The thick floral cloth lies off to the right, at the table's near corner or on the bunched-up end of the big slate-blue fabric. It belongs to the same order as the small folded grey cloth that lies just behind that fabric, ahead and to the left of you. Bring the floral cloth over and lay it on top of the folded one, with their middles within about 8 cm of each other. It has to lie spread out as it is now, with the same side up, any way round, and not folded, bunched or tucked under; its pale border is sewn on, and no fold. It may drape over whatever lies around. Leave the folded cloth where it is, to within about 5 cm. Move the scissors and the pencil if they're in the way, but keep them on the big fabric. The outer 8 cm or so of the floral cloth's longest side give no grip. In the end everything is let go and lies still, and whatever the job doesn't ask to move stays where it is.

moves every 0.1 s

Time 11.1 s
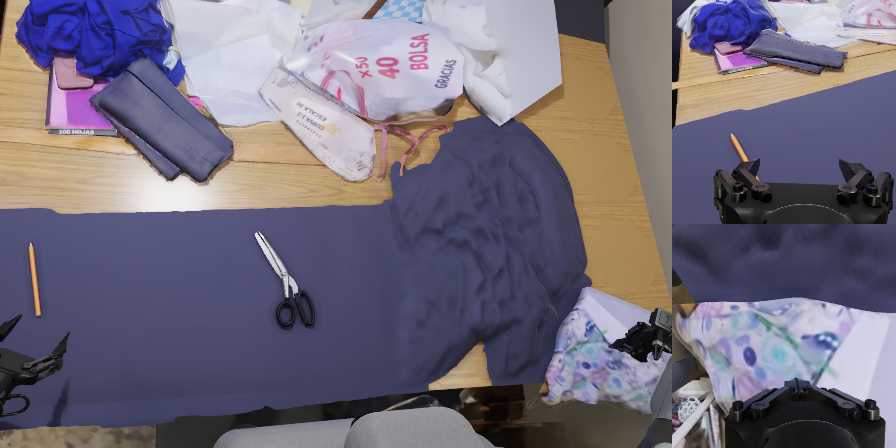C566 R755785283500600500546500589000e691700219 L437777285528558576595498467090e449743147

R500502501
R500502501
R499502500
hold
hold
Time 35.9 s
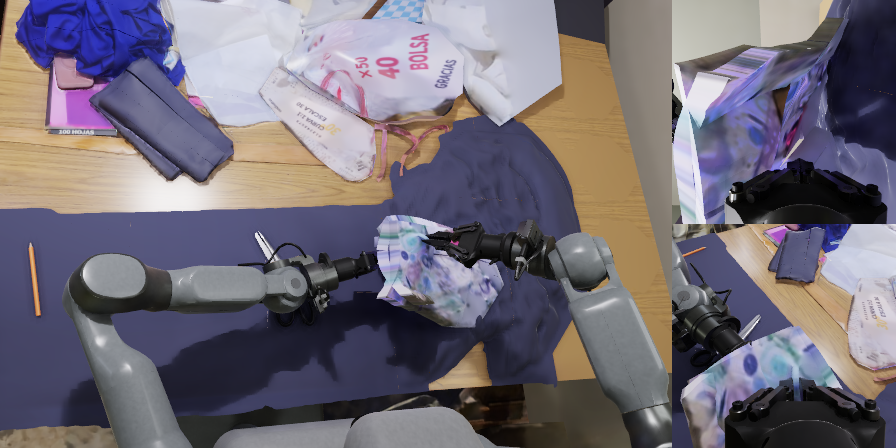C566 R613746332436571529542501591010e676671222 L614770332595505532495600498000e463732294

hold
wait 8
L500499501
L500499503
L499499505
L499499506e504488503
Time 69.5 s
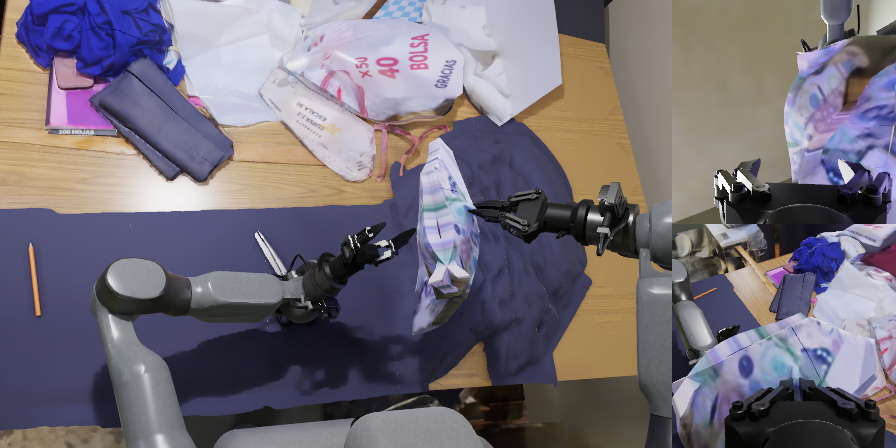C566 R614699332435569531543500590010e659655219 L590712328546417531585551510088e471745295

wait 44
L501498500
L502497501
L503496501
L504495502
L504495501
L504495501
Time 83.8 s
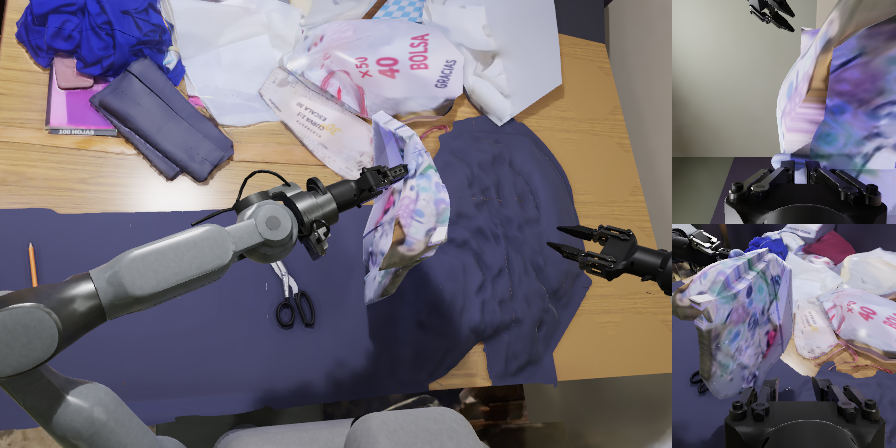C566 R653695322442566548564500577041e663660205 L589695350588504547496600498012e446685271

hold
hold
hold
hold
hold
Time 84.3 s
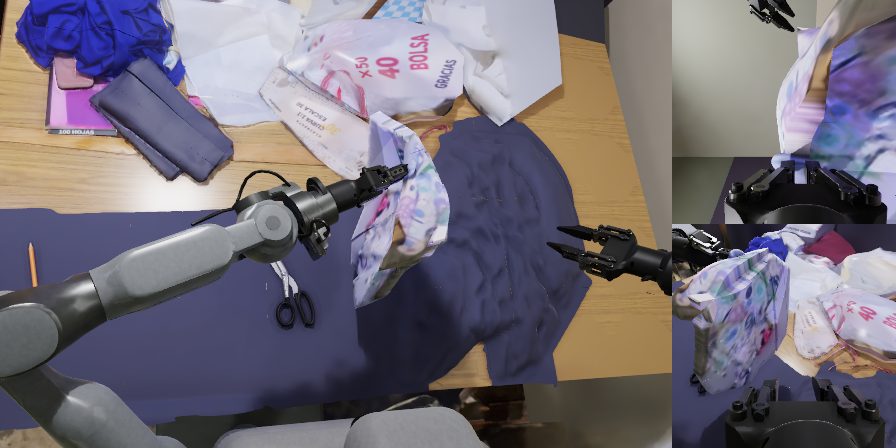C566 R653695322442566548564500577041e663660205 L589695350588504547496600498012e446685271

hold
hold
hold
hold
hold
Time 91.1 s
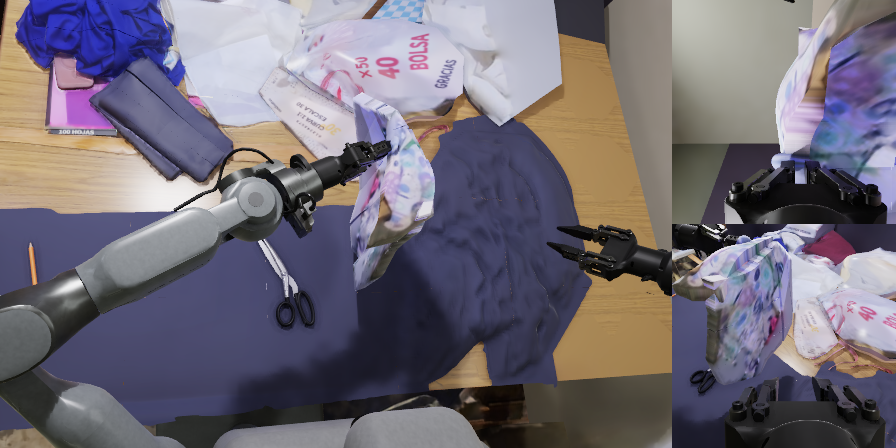C566 R653695322442566548564500577041e663660205 L581694359586507550494600496012e445685270

L460499551500492500490
L458502554499491500490
L458502555499492500490
L458502555500492500490
L456502556500491501490
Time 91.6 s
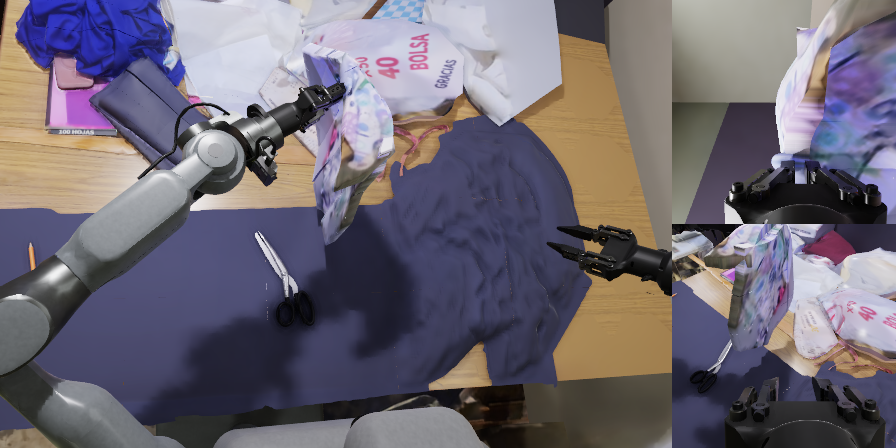C566 R653695322442566548564500577041e663660205 L558694387578508562495600495012e444689271

L458503552500492501490
L457502551500492500490e503512510
L454503549500492500490e503513509
L454502546500493500490
L453500544500493500490
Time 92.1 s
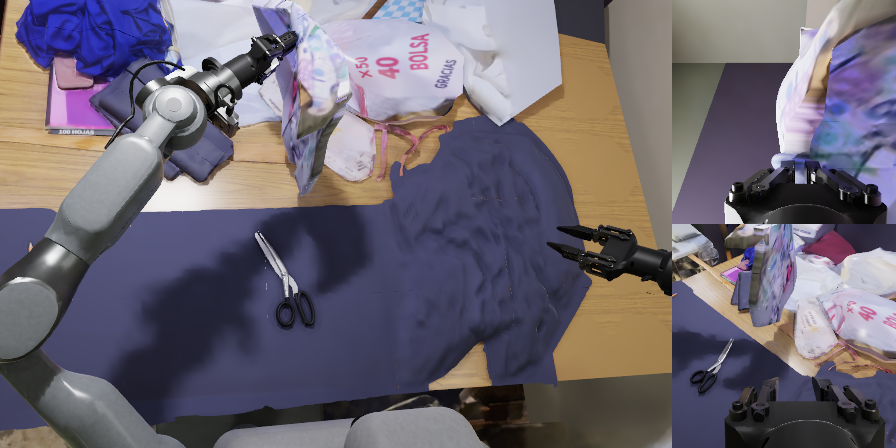C566 R653695322442566548564500577041e663660205 L538695408570508571495600494012e445693275

L452503544500492500490
L451504544500492500490
L452504543500493500490
L451503543500493500490
L450503544500492500490
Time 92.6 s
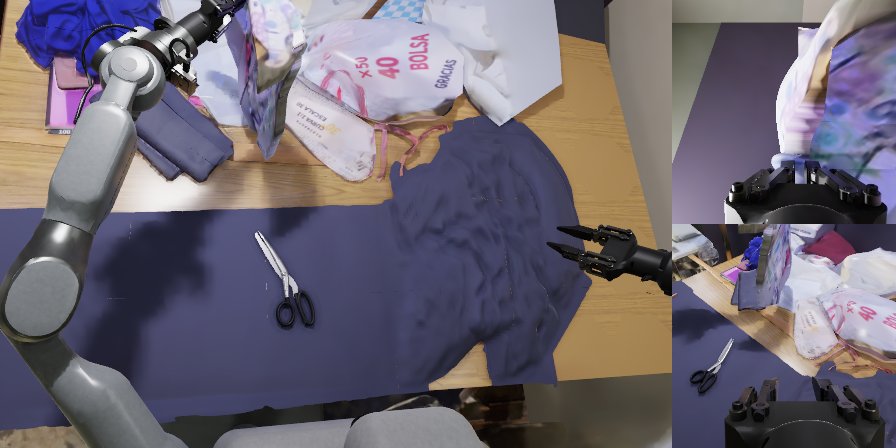C566 R653695322442566548564500577041e663660205 L512697430560508579495600493012e451697282

L458505540500493500490
L465507535500493500490
L478512526500494499490
L489515518500496499490
L497521508500498500490
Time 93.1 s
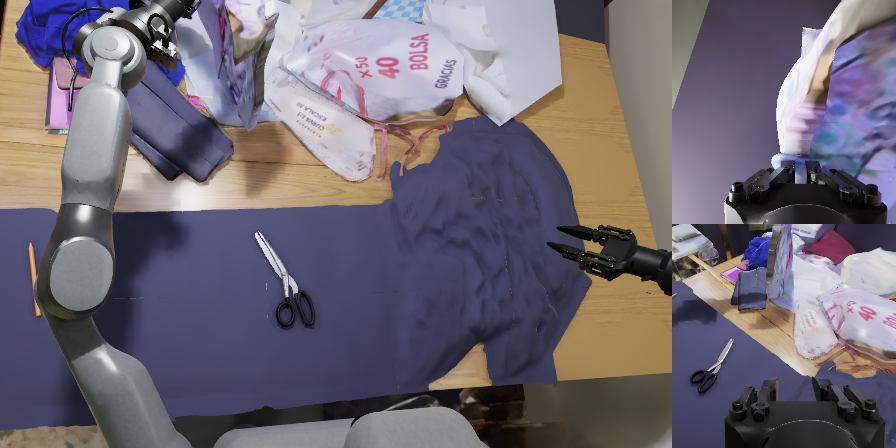C566 R653695322442566548564500577041e663660205 L500702443553508585496600493012e459702289

L499523501499498500490
L493527493
L490528487499500501490
L483527480498501502490
L480524475497501502490
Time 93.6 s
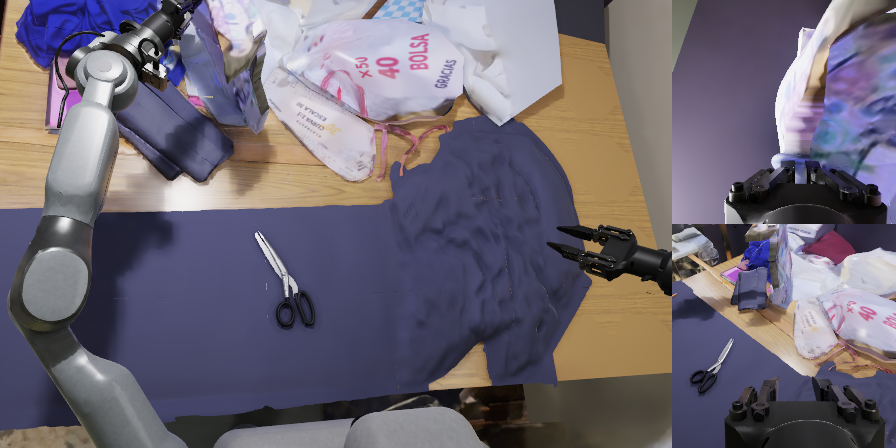C566 R653695322442566548564500577041e663660205 L493714438551511585495599491012e450704283

L474521469496501502490
L472518464496501502490
L470519463496501503490e463504466
L471522462496501503490e466507466
L471526462495501502490
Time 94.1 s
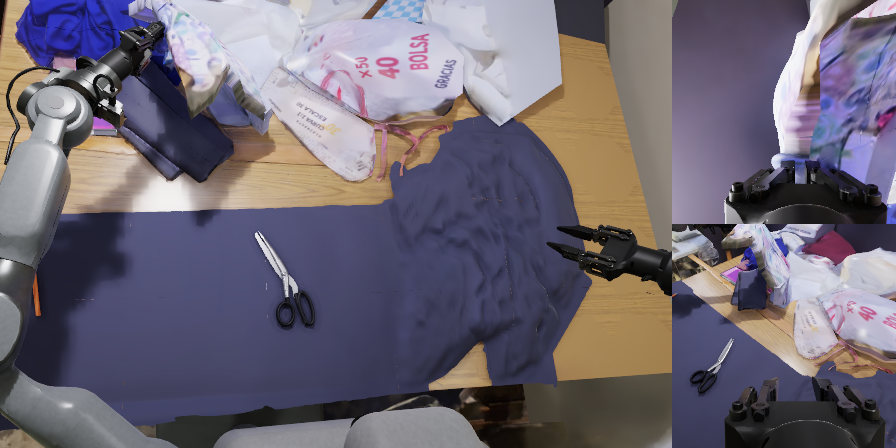C566 R653695322442566548564500577041e663660205 L477724420550519584491598484012e433706267

L470530463495501503490
L471534464495501504490
L472538464494501504490
L474541466493501504490
L475543468494501504490
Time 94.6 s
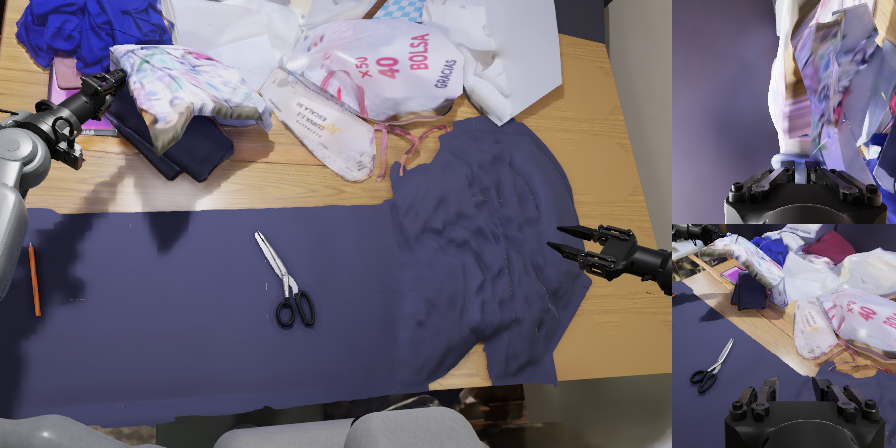C566 R653695322442566548564500577041e663660205 L461742403549530582484595474012e423709251

L477545471494501503490
L478546472494500503490
L481548475494500504490
L482547477494500503490
L484546480494501503490
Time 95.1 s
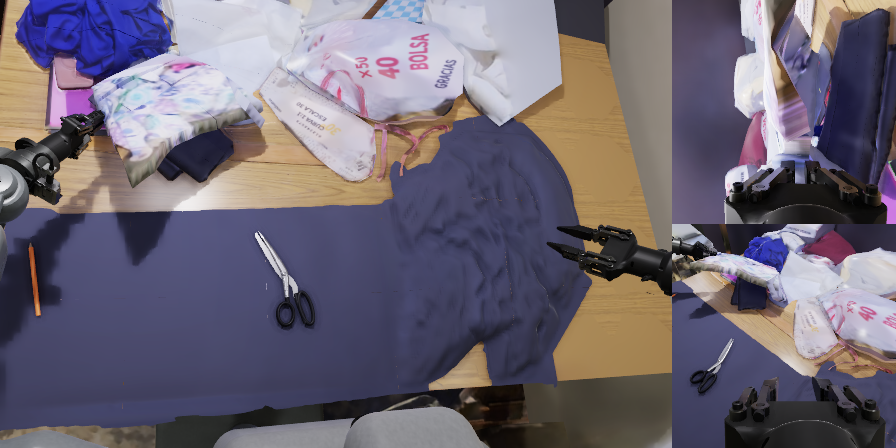C566 R653695322442566548564500577041e663660205 L451763390547541578479591465012e419714243

L485546482494500503490
L486542485495500503490
L488539487496500502490
L490534489497500502490
L492532490497500501490
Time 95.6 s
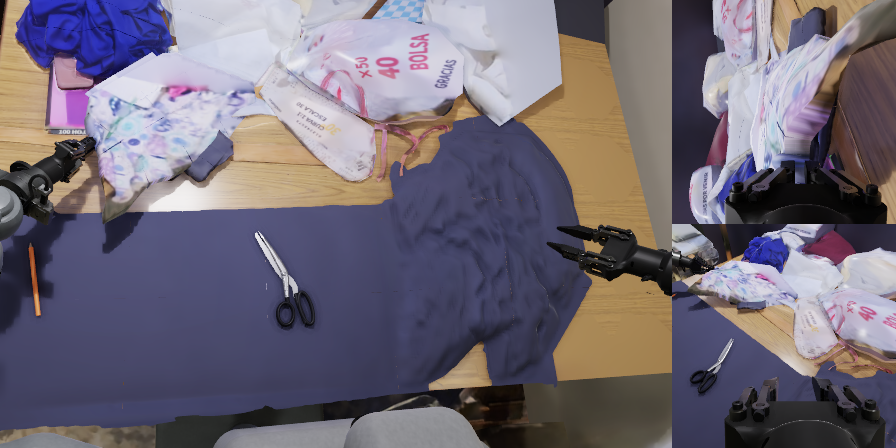C566 R653695322442566548564501577041e663660205 L445781384546547576476588460012e418717242

L493530491497500501490
L493530491497500501490
L496519494
L499510496
L501504498
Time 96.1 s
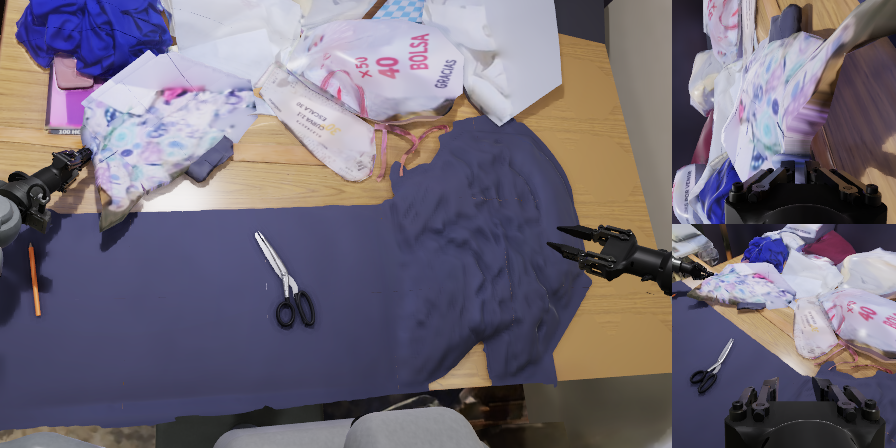C566 R653695322442566548564501577041e663660205 L443789382545549575475587458012e418718242

L501504498
L501504498
L501504498
L501503498
L501503499
L501502499
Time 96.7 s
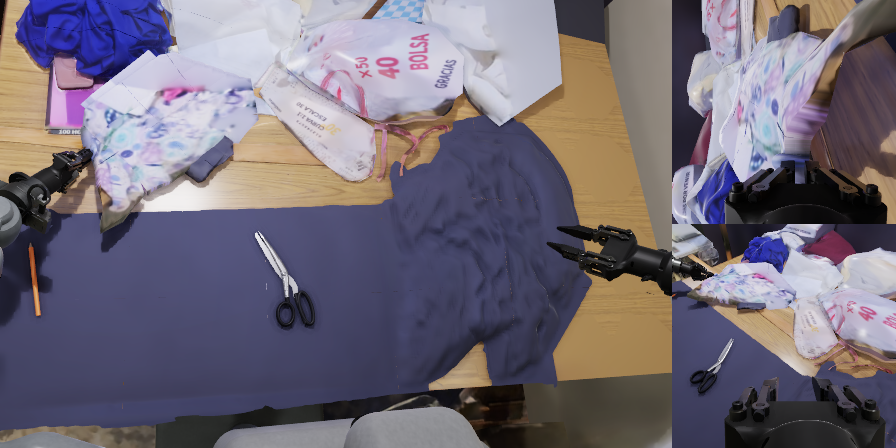C566 R653695322442566548564501577041e663660205 L443789382545549575475587457012e418719242

hold
hold
hold
L501500500500500500530
L501500500500500500530
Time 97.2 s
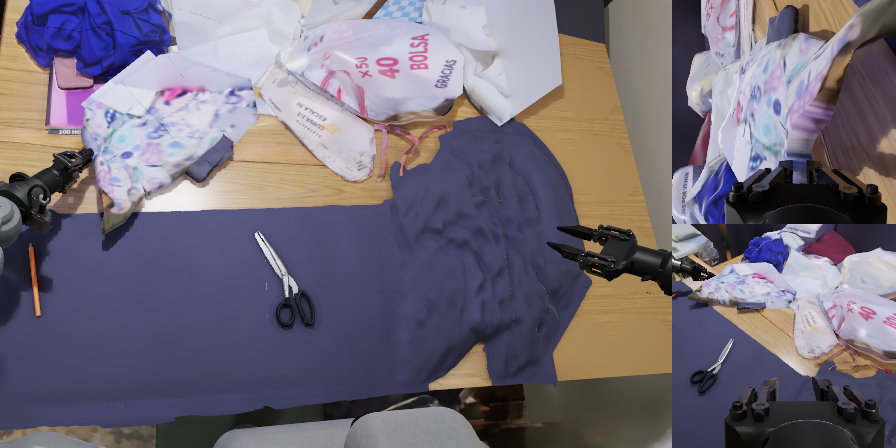C566 R653695322442566548564501577041e663660205 L443790382545549574475587457016e418719242

L500500500500500500525
L500500500500500500508
L500500500
hold
hold
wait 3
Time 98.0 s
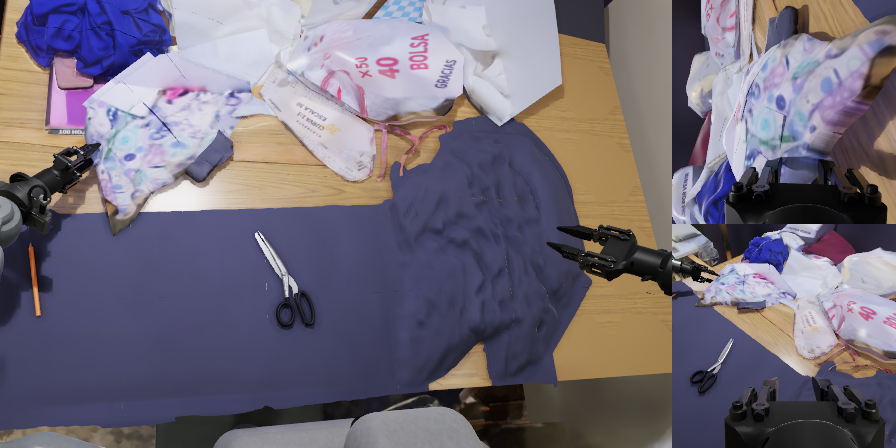C566 R653695322442566548564501577041e663660205 L443790382545549574475587457041e418719241

L494500491
L488501482
L483498477501499500500
L485495477
L485485476500497501500
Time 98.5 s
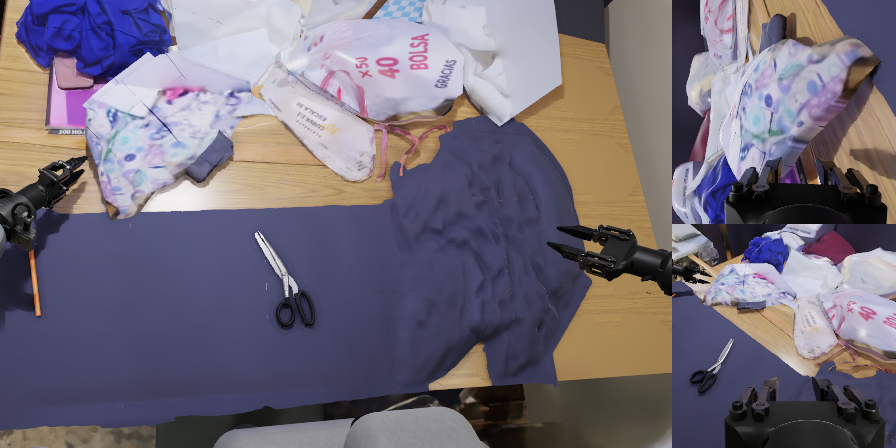C566 R653695322442566548564501577041e663660205 L438790373545549575475587458041e416720233

L483477474498495501500
L484466474499494501500
L484462475499493501500
L487462476499494500500
L488463478500495500500
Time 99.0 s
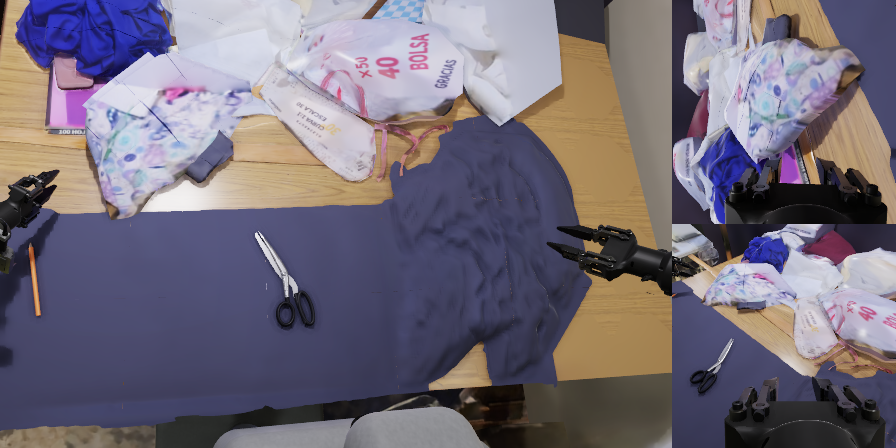C566 R653695322442566548564501577041e663660205 L428776357534555576477583449041e414725211

L490468484500495500500
L492472487501495500500
L497483494
L500493499
L501498500
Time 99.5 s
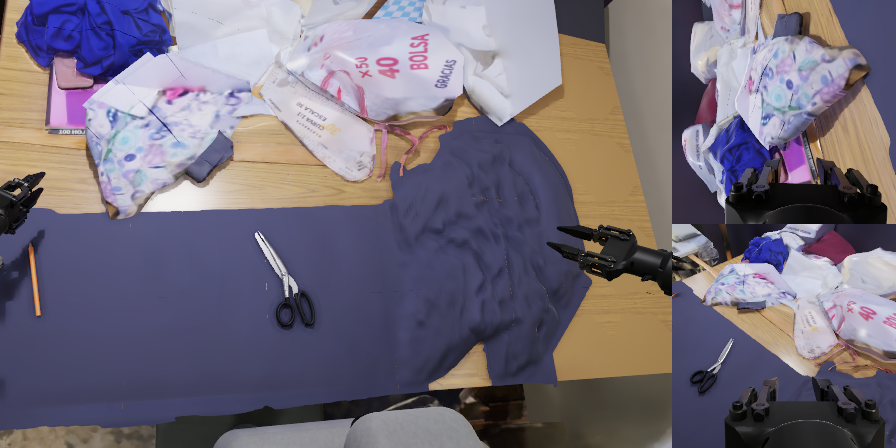C566 R653695322442566548564501577041e663660205 L425768353530555578479583449041e414729204

L500498500
L500498500
L499498501
hold
hold
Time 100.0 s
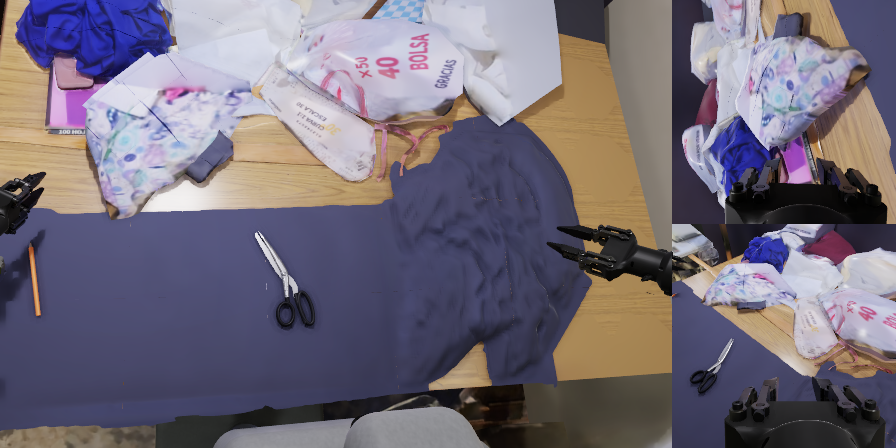C566 R653695322442566548564501577041e663660205 L425768353530555578479583449041e414729204

hold
hold
hold
hold
hold
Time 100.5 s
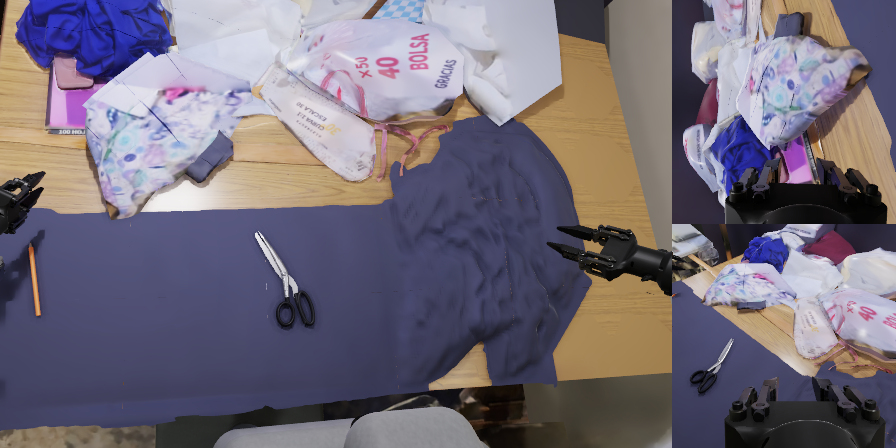C566 R653695322442566548564501577041e663660205 L425768353530555578480583449041e414729204

hold
hold
hold
hold
hold
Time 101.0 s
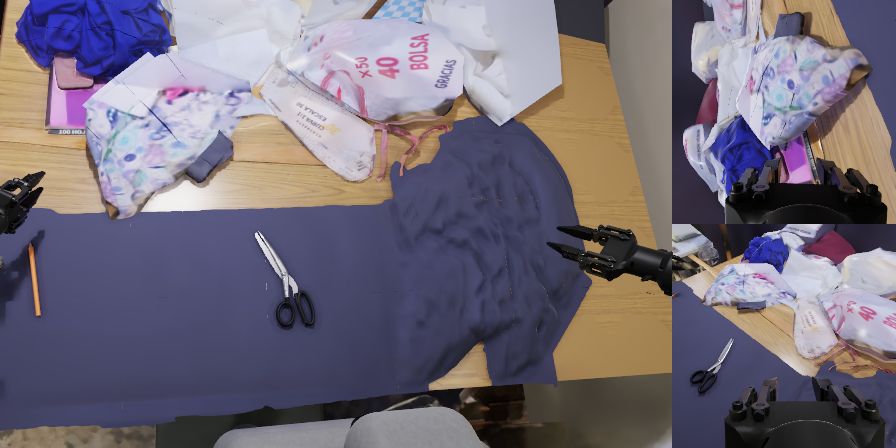C566 R653695322442566548564501577041e663660205 L425768353530555578480583449041e414729204

done
